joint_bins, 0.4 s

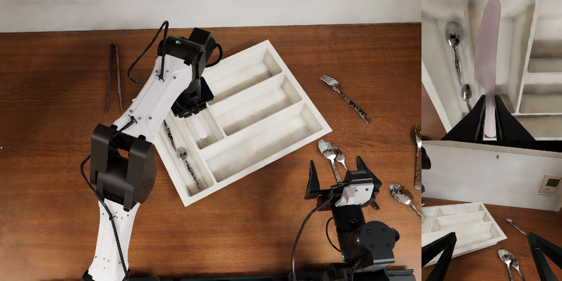R joints 2 1 2 -5 0 -6, 243 -238 196, 100 4 -8, 4 -99 10, 94. L joints -25 133 123 -79 0 -48, 422 68 99, 0 -1 -100, 41 -91 1, 13. Camera 27 35 894, 37 -2 -93, -3 -100 0

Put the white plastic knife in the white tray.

128 128 128 128 128 128 255 126 133 109 152 129 126 0
